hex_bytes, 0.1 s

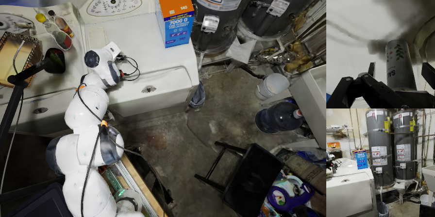R -280 914 545, 5 84 53, -100 2 6, 71. Camera 973, 0 97 24, 100 0 0

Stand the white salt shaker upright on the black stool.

8017FE7FB800800800279
